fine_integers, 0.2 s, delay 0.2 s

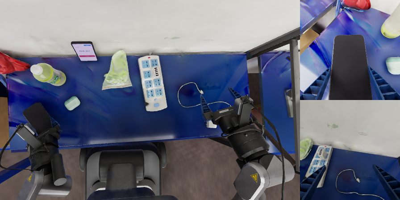R 338 -322 241, 79 20 -58, 25 -97 0, 101. L 220 327 48, 59 39 -71, 57 -82 3, 78. Camera 297 -15 870, 3 -12 -99, 0 -99 12
33779,-32173,24056,-26770,-3484,-13710,10100,22025,32699,4756,-25978,-8265,-10904,7787

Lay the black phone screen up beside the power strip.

33779,-32173,24056,-26770,-3484,-13710,10100,23731,28734,5957,-26870,-11304,-13348,3731
